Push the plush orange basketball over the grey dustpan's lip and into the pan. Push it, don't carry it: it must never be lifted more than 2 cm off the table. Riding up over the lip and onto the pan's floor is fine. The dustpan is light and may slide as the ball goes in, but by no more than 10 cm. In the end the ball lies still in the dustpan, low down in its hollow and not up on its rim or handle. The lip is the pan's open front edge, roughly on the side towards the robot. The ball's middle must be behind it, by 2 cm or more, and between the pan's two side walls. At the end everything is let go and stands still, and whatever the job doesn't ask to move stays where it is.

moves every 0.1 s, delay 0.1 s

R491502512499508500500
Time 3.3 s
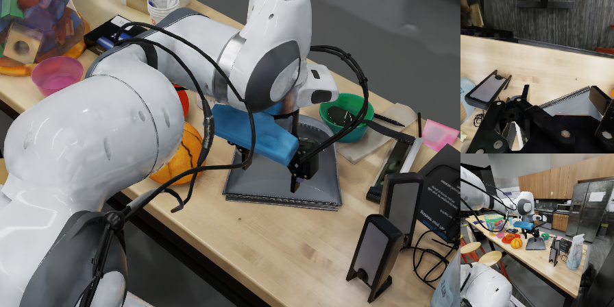C545 R513704436500600496418503557088e449621340

R482504523498515501500
R481504525499515501500
R477505532499518501500
R476505537499521502500
R481503533499518502500
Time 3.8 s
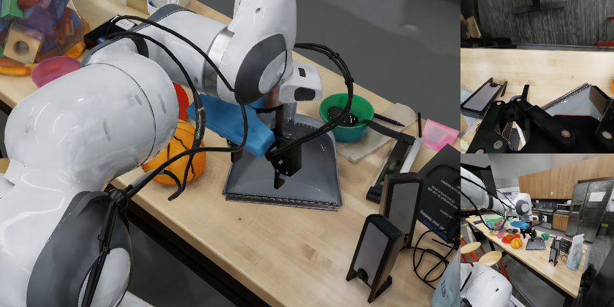C545 R506706443498600494430504571088e450620344

R480505536499519502500
R478506539499522503500
R482505533499518502500
R480506535499520502500
R478507538500522503500
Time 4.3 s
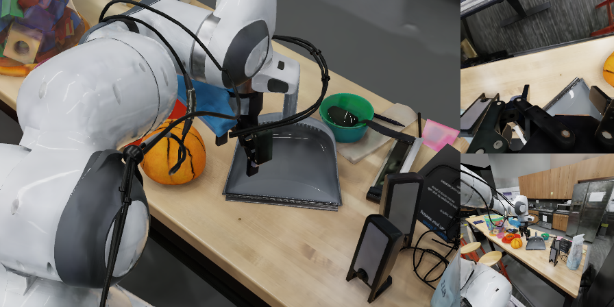C545 R499709453495600492447504585088e453618352

R481505532500519503500
R480507535500520503500
R478508537500522503500
R482506532500519503500
R479508534500520503500
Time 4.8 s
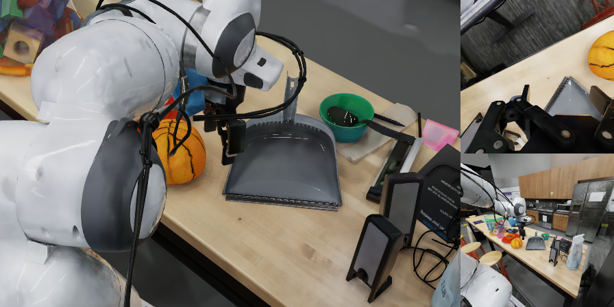C545 R490713464491599493469504595088e456617359

R478510537500522504500
R482508532501519503500
R480510535501520504500
R477511537501522504500
R481508532501519504500
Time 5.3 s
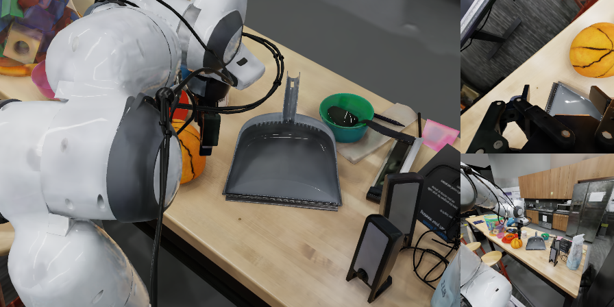C545 R483717474487599496492503600088e459617366

R479510534501520504500
R477512536501522505500
R480509531501519504500
R478512533501520504500
R476513536501522505500
